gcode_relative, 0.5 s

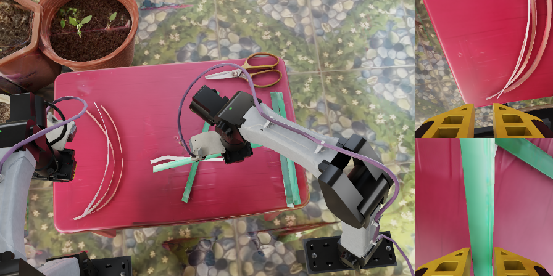R 261 -57 62, 0 -2 -100, 99 14 -1, 15. L 227 324 132, 0 0 -100, -19 -98 0, 11. Camera 0 27 1013, 30 -3 -95, -9 -100 0

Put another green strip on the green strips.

T1 G91 G1 X-6.4 Y-24.4 Z-1.4 A-0.2 B-0.1 C-15.8 S0.0
T2 G91 G1 X0.0 Y0.0 Z0.0 A0.0 B0.0 C0.0 S10.1
